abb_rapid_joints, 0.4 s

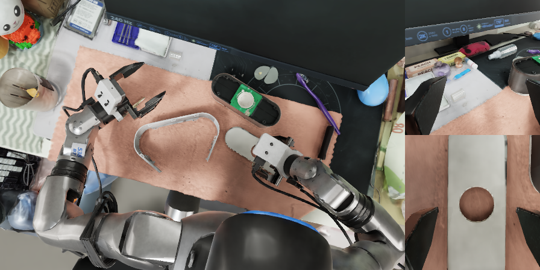R joints -31 -46 42 -42 35 71 16, 175 -52 29, 14 47 -87, 95 -30 -2, 71. L joints 14 69 -1 6 -65 -25 -42, 266 233 128, 76 -63 -12, -64 -77 1, 73. Camera 142 92 765, 6 1 -100, 23 -97 0
T_ROB_R: MoveAbsJ [-31.2,-46.0,41.7,-41.7,34.5,71.1,15.9], vmax, fine, tool0;
T_ROB_R: g_MoveTo 71.3;
T_ROB_L: MoveAbsJ [13.6,68.8,-1.5,6.2,-64.6,-24.6,-41.7], vmax, fine, tool0;
T_ROB_L: g_MoveTo 73.2;

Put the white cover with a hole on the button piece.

T_ROB_R: MoveAbsJ [-30.7,-45.2,45.9,-37.0,31.0,65.3,15.9], vmax, fine, tool0;
T_ROB_R: g_MoveTo 69.4;
T_ROB_L: g_MoveTo 73.7;
